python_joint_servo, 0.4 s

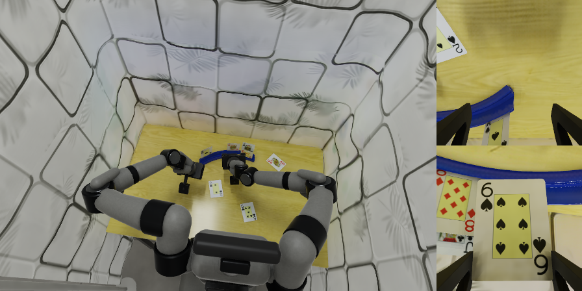R joints -63 23 -96 -92 -84 8 -54, 492 6 118, 74 3 -67, -12 99 -9, 62. L joints -49 65 -67 -113 -72 -39 -40, 384 185 118, 24 -7 -97, 12 99 -4, 66. Camera -83 43 1210, 49 3 -87, 11 -99 3
right.servo_j([-1.100, 0.407, -1.678, -1.613, -1.465, 0.142, -0.946])
right.gripper.move(0.062)
left.servo_j([-0.849, 1.133, -1.165, -1.981, -1.262, -0.677, -0.705])
left.gripper.move(0.066)

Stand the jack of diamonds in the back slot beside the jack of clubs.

right.servo_j([-1.070, 0.342, -1.647, -1.543, -1.451, 0.119, -0.962])
right.gripper.move(0.056)
left.servo_j([-0.861, 1.157, -1.158, -1.957, -1.251, -0.739, -0.661])
